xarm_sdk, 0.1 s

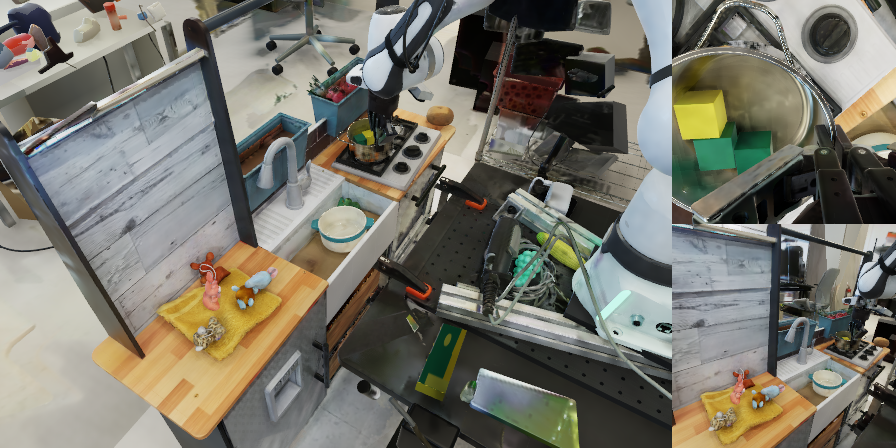R 600 -252 207, 0 0 -100, -81 58 0, 7. Camera 103 625 926, 41 -57 -71, -81 -59 0
arm.set_servo_cartesian([599.5, -252.5, 206.7, 180.0, 0.2, -125.7])
arm.set_gripper_position(66)

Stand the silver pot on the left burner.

arm.set_servo_cartesian([599.6, -250.2, 204.2, 179.9, 0.1, -125.5])
arm.set_gripper_position(3)
